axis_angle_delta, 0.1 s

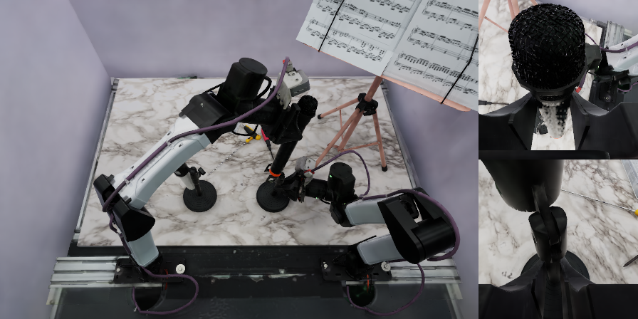R 232 -82 95, 31 94 -15, 95 -32 1, 16. L 253 -95 367, 16 -90 -40, -95 -25 20, 36. Camera -169 47 963, 50 -1 -87, -1 -100 0

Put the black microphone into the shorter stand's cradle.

right position: 0.0 -0.2 -0.6; rotation: -0.65 0.66 -0.38 1.5; gripper: 0.0
left position: 0.3 0.1 -0.9; rotation: -0.20 -0.95 -0.25 2.0; gripper: 0.0
